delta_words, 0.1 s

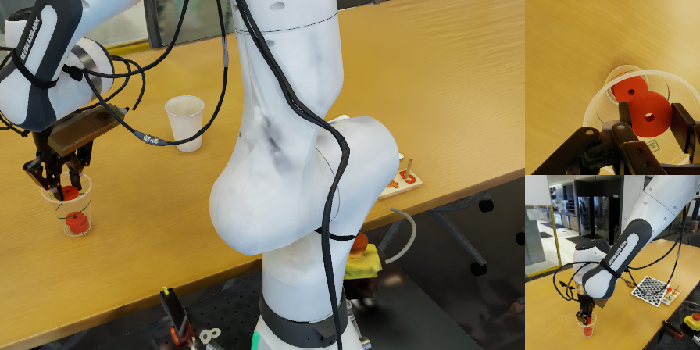R -369 723 870, -2 100 -3, -59 -3 -81, 37. Camera 832, 0 62 78, 100 1 0

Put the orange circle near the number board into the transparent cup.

R left 3 down 19 away 7 tipaway 2 cw 1 tipright 1 close 37
